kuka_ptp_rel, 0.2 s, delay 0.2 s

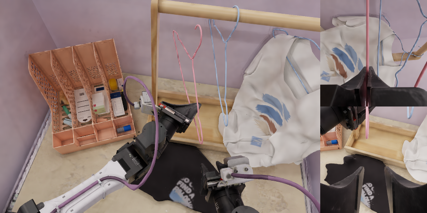R joints 45 62 70 -25 27 8, 291 -112 347, 92 29 -27, 30 -95 1, 36. L joints -40 104 86 17 -17 -85, 461 -56 344, 92 -38 -4, 0 -10 99, 3. Camera 144 3 912, 46 7 -88, 16 -99 1

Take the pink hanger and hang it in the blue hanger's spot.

R: GRIP(36.1)
L: PTP_REL {A1 -0.07, A2 0.26, A3 -1.44, A4 1.91, A5 -0.14, A6 -0.05}
L: GRIP(0.0)
